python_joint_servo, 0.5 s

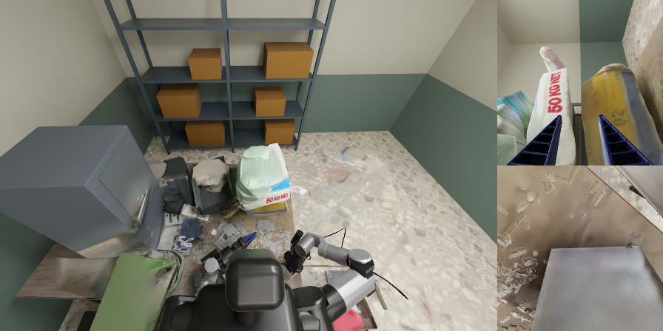R joints -51 -76 74 -108 -87 56 7, 245 -258 26, -12 16 -98, -84 -54 1, 0. L joints -1 6 -16 -104 89 38 -95, 389 -69 203, 53 -85 0, 1 0 -100, 38. Camera -60 0 1253, 69 -4 -72, -5 -100 1
right.servo_j([-0.892, -1.329, 1.294, -1.877, -1.518, 0.970, 0.131])
right.gripper.move(0.000)
left.servo_j([-0.010, 0.099, -0.285, -1.822, 1.558, 0.660, -1.654])
left.gripper.move(0.038)

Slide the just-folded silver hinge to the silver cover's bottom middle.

right.servo_j([-1.020, -1.438, 1.219, -2.015, -1.632, 1.136, 0.200])
left.gripper.move(0.039)
